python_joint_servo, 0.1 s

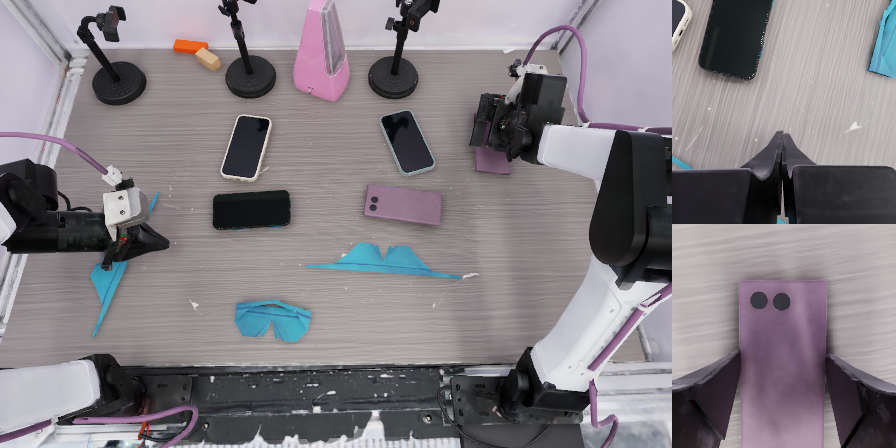R joints -5 119 69 6 2 1, 500 -351 19, 71 -9 -70, -12 -99 0, 72. L joints 19 83 46 -56 54 93, 237 266 90, 23 -77 -59, -96 -29 2, 0. Camera 15 -13 709, 38 -1 -92, 0 -100 1
right.servo_j([-0.092, 2.070, 1.204, 0.097, 0.038, 0.022])
right.gripper.move(0.072)
left.servo_j([0.329, 1.456, 0.799, -0.980, 0.945, 1.629])
left.gripper.move(0.000)

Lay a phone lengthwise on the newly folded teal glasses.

right.servo_j([-0.091, 1.957, 1.199, 0.011, -0.019, -0.025])
right.gripper.move(0.060)
